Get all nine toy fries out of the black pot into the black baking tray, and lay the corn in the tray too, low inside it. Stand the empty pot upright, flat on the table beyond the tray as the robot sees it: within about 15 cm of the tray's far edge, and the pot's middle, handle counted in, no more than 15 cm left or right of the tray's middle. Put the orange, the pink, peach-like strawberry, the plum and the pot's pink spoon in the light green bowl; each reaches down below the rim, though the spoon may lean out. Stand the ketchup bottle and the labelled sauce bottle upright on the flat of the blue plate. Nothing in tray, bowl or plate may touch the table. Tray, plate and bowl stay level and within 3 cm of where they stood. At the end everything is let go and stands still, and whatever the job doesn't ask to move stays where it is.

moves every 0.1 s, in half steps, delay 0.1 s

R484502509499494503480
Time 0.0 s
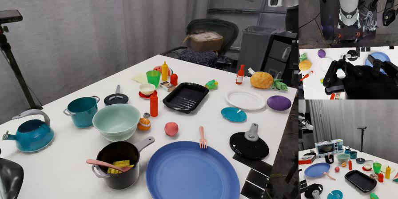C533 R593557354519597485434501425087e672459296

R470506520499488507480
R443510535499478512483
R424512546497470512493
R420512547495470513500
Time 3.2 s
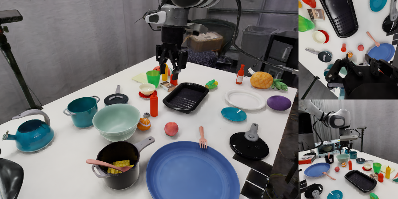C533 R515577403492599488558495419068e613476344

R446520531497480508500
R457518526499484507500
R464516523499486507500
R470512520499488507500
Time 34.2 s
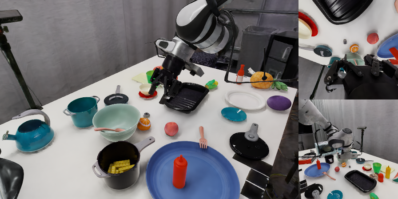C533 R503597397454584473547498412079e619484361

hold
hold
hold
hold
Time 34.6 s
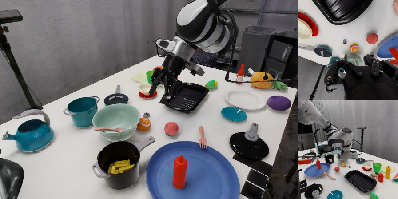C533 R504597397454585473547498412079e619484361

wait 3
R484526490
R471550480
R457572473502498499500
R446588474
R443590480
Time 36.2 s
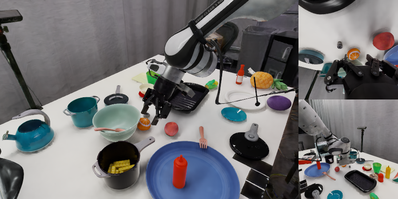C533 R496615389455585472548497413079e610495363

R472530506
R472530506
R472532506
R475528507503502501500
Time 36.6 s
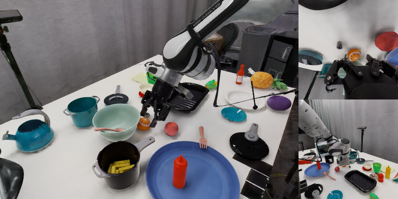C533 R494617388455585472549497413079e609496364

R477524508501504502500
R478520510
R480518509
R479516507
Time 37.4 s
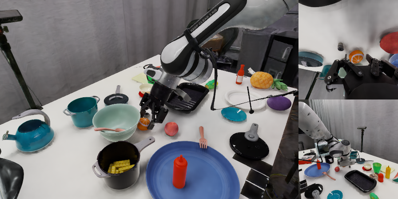C533 R492620389454584473548498412071e607499365

R495500498500502500460
R499498498500500500460
R504498498500500500460
R504498500500500500460
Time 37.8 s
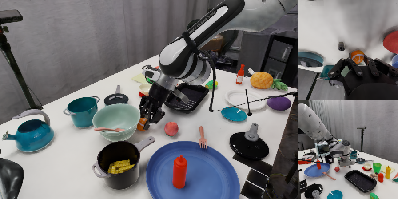C533 R491621389453584473547498412048e606501365

R504498500500500500460
R504498500
R504498500
R504498500
R504498500
R504498500
R504498500
R504498500
R504498498
R504498498
R504498498
R503498497
R503498497
R503498497
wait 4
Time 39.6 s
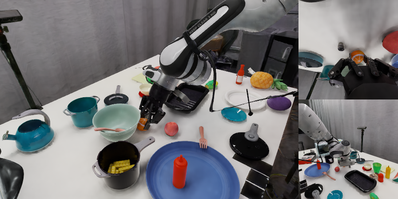C533 R491621389453584473547498412048e607501365

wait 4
R506490504
R514482507
R535460504497498497490
R553440500492496497490
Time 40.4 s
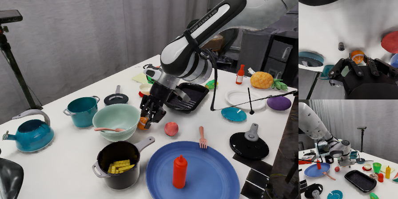C533 R492620390453584473547498412048e608499365

R555408499503490492490
R551382501516486486490
R516368493527484481490
R487364482532484479490
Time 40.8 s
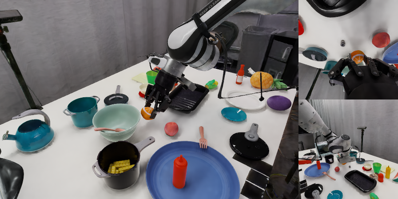C533 R497607392456586475550500413048e612490362

R454402471532488479490
R431442465528490480490
R427478474523492483490
R421514481521494484490
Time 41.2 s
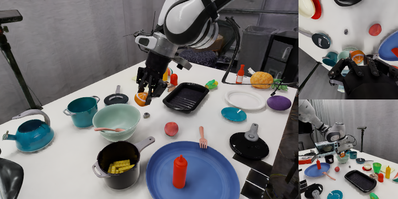C533 R492591387464592487557510418048e611482350

R414536491521494484490
R409548493519494485490
R401558490520494482490
R397562490520494482490
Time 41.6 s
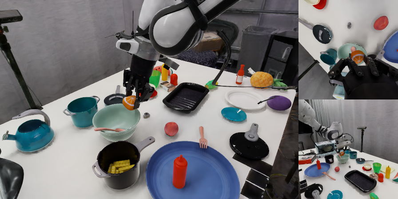C533 R482592383471596496561515422048e602486346

R407556494519494485490
R422564502517496490490
R440570512517498494490
R455568518514498496490
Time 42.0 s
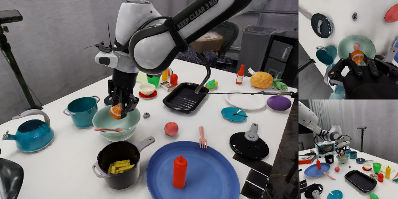C533 R472599379476597503565518426048e593496343

R464564517511500500490
R465556516509502500490
R468548512508502503490
R469538510506502504490
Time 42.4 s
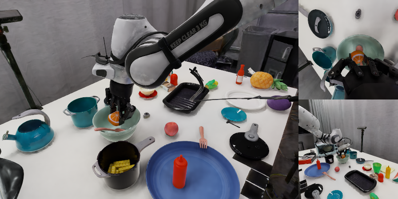C533 R469607381477597505566520428048e589502343

R474532505505502502490
R478530505
R480530505
R486530502505502498490
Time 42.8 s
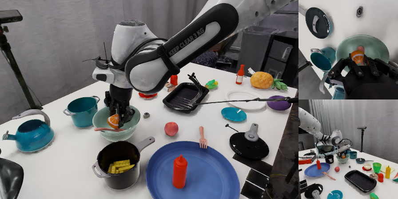C533 R468610381476597506566520428048e588505343

R491530500504502494490
R491526500504502494490
R491522500505502496517
R490520502505502496517
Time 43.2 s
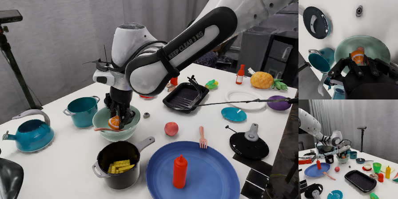C533 R469612381477597505566520428048e588505343

R490518502505502496517
R490518502503502497512
R489516500
R489514500
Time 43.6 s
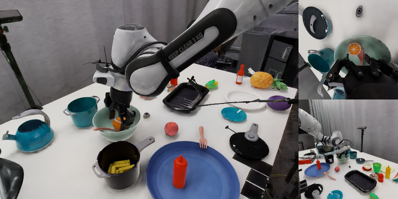C533 R469613381477597506566520428065e587506343

R490508502
R493502503
R497498503
R500496504
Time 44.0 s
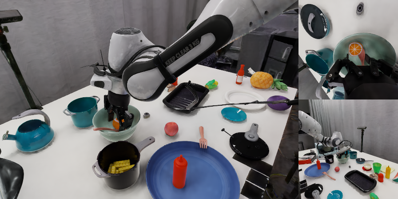C533 R467614381478597507566520428065e586509343

R503498501
hold
R504500498
R504500498
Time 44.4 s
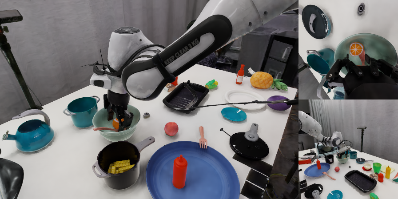C533 R467614381478597507566520428065e586509343

R504500498
R504500498
R504500498
R504500498
R504500498
R504500498
R504500498
hold
hold
hold
hold
R501496497
R501496497
R501496497
R499496498
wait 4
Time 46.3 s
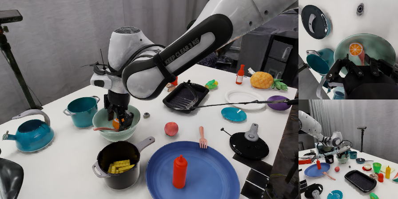C533 R467614381478597507566520427065e586508343

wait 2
R500486500
R500472500
R514440496498500496500
R530414493496502491500
R564400491493502485500
R592394489491500484500
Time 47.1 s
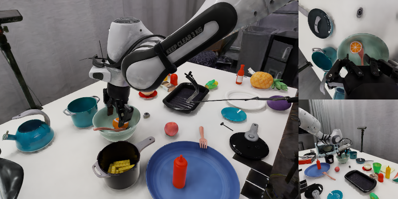C533 R468606381479598507566519427065e588504342

R609418488491500484500
R618442488491498484500
R617464486492498486500
R616478485492498486500
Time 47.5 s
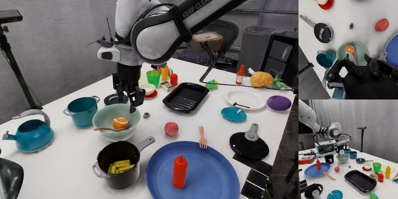C533 R481593382486599505567513427065e596491342

R614484485490496487500
R611484487491496489500
R610482490491496489512
R601482489491498491512
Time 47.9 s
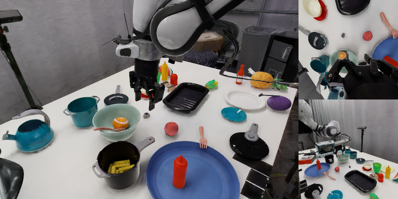C533 R497592381492600502568507427066e604481341

R589482488492498493510
R574482488493498494500
R548486489494498496500
R534494493
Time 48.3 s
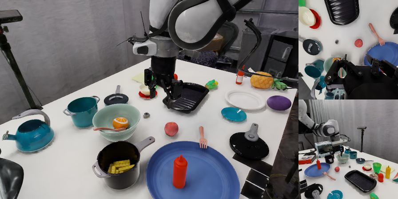C533 R510590381496600500569503427077e611475339

R525502497496498502500
R521506502
R513506505
R507504506499500507500
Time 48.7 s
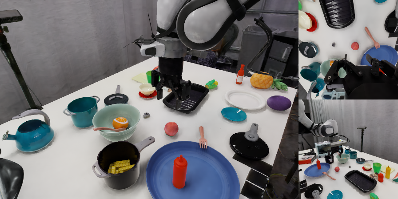C533 R516591380498600500569501428077e614473338

R500500504499500507500
R501498502498500505500
R502496499496498502500
R502496499496498500500
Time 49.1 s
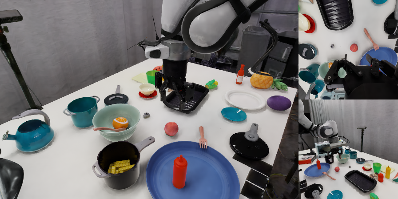C533 R518593381498600500569501428077e615472338

R498494501
R495494502
R492492501
R492490501
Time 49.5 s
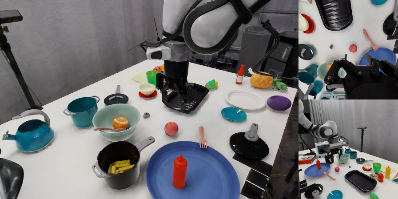C533 R520594380499600499570500428077e615472338

R490490502
R490490502
R491492504
R493494503
R493496503
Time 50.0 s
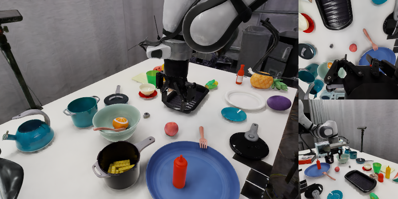C533 R519593380498600498570500428077e615471338

R495498502
R496500502
R498504501
R498506501
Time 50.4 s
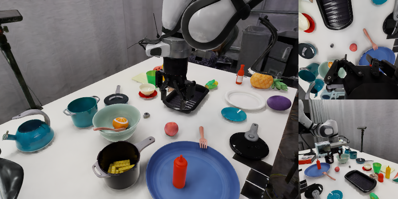C533 R519592380498600498570500428077e615471338

R498506501
R498506501
R498506501
R498504501
R496504502
R496502502
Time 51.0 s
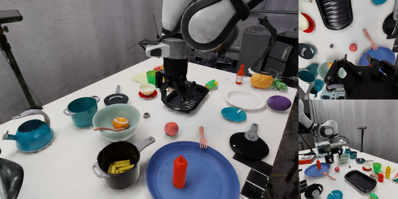C533 R519592380498600498570499428077e615472338

hold
hold
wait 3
R498530501503500501500
R495560504
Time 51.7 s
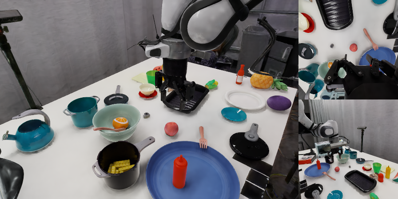C533 R518593381498600497570499428077e615472339

R494582507505498502500
R494596507505498502500
R498594505505498502500
R499582503
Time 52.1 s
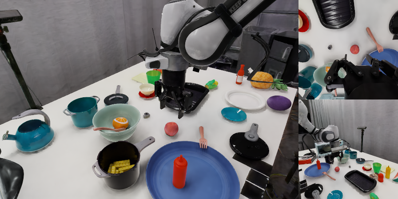C533 R518603381498600497570499429077e611476341

R499554503
R499540503
R497530503
R496528502
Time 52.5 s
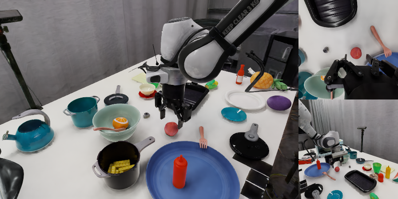C533 R518613381498600497570499429077e607480344

R496526502
R496524502
R497522503
R497520503
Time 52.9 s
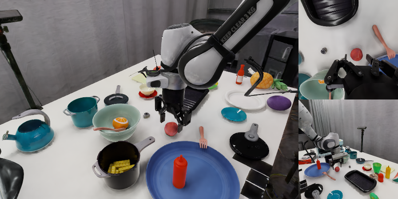C533 R518617381498600497571499429077e606482344

R497520503
R498514501504502500500
R500510500502504499500
R498504501
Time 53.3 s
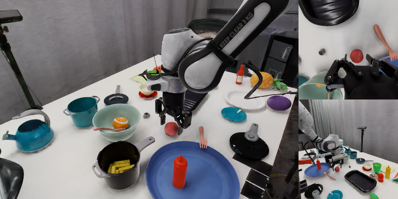C533 R519619380498600497571499430077e605483345

hold
hold
hold
R500500500503502501460
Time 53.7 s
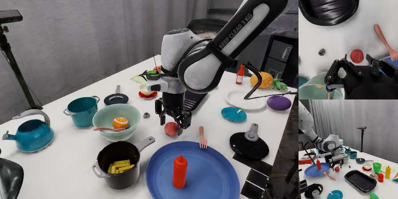C533 R518620380499600497570499429077e605483345

R500500500503502501460
R499500498503500501460
R499500498503500501460
R498500496501500502460
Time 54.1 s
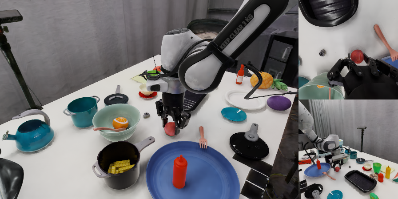C533 R518620381499600498570499428050e605483345

R501502497500500500460
R503502497500500500460
R504502498500500500460
R504502498500500500460
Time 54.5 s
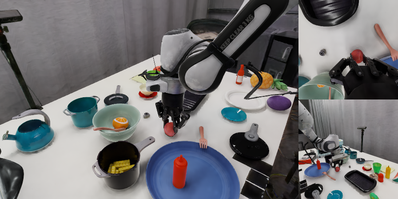C533 R518620381498600498570500428040e605483345

hold
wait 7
R500484500
R500472500
R506440495497500497490
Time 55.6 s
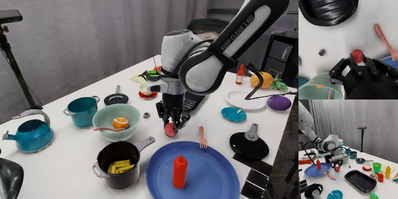C533 R518620380498600498570500428040e605483345

R514412487495502494490
R487386486497496497490
R457370487497490503490
R432388491499488507490
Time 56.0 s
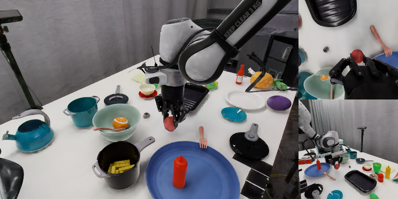C533 R517610380499600499570501429040e607480343

R422414494501486506490
R418440498501484506490
R440468499499486503490
R432478500501486502490
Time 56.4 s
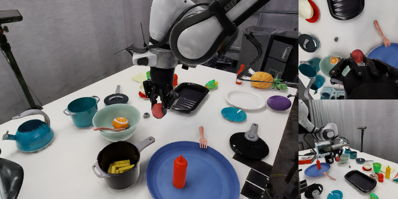C533 R506596379493600502573506432040e608477340

R422484502502484504490
R405482504502482504490
R425488503501486502490
R420496503501486502490
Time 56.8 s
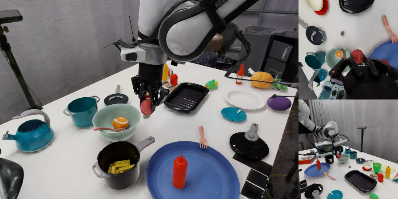C533 R496593378489599503577511437040e605480340

R414504504502486504490
R401508503502484504490
R420510503501488502490
R416518503501488502490
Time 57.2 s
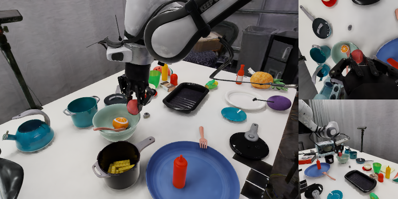C533 R485592378485599505579515441040e600486341

R412524505503486503490
R403526504503484503490
R406542505506484508490
R414550508505486511490
